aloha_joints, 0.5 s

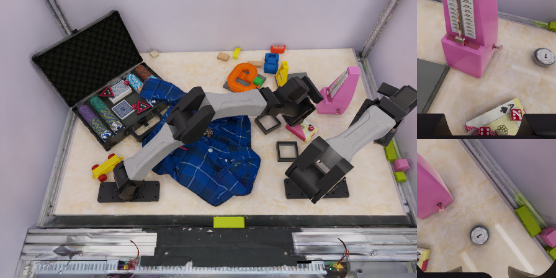R joints -53 51 42 -50 -9 -15, 130 -450 116, 44 -31 -84, -58 -81 0, 64. L joints -67 143 118 -17 2 2, 247 -278 39, 26 -70 -66, -94 -35 0, 27. Camera -325 20 950, 48 2 -88, -1 -100 -3
[-1.162, 2.491, 2.066, -0.293, 0.036, 0.032, 0.36, -0.927, 0.887, 0.735, -0.876, -0.164, -0.260, 0.87]

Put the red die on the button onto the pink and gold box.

[-1.159, 2.291, 1.964, -0.419, 0.034, 0.023, 0.36, -0.927, 0.887, 0.734, -0.876, -0.164, -0.260, 0.87]
